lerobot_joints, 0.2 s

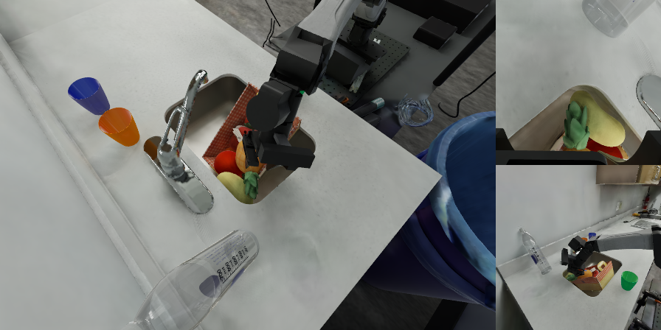R joints 13 144 125 -39 -6 -38, 571 121 23, 48 22 -85, 73 -64 25, 50. Camera 757 289 515, -30 -33 -89, -74 67 0
{"j1.pos": 12.8, "j2.pos": 144.4, "j3.pos": 124.6, "j4.pos": -38.8, "j5.pos": -6.1, "j6.pos": -38.0, "grip.pos": 68}

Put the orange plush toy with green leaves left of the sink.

{"j1.pos": 13.0, "j2.pos": 149.9, "j3.pos": 130.0, "j4.pos": -39.0, "j5.pos": -5.9, "j6.pos": -37.7, "grip.pos": 68}
